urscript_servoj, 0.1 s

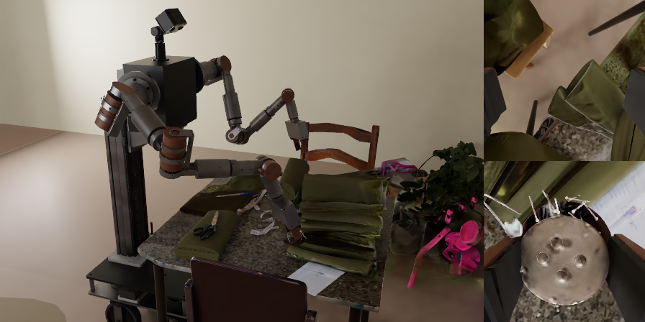R joints -29 48 22 -72 66 61 0, 619 -330 113, 35 19 -92, 63 -77 7, 46. L joints -114 -107 74 -118 24 119 -27, 463 450 154, 27 1 -96, 63 -76 17, 72. Camera 940 -1742 900, -32 88 -34, 94 34 0
servoj([-0.5052, 0.8292, 0.3911, -1.2642, 1.1597, 1.0692, -0.0025]) # right
rq_move(93) # right
servoj([-1.9885, -1.8654, 1.2958, -2.0680, 0.4200, 2.0812, -0.4640]) # left
rq_move(0) # left

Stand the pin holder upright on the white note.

servoj([-0.5187, 0.9000, 0.5091, -1.0575, 1.0963, 1.0870, 0.0301]) # right
rq_move(118) # right
